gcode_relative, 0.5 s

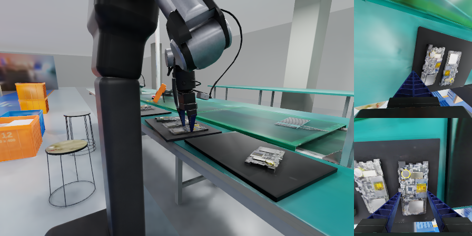R 194 -139 26, 17 -3 -99, -15 -99 0, 71. L 210 598 45, 20 -25 -95, 16 -95 29, 0. Camera -213 -724 232, 50 83 -23, 86 -52 0

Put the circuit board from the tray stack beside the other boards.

T1 G91 G1 X0.4 Y-0.3 Z0.1 A-0.1 B-0.1 C0.2 S30.2
T2 G91 G1 X-0.9 Y8.9 Z-2.4
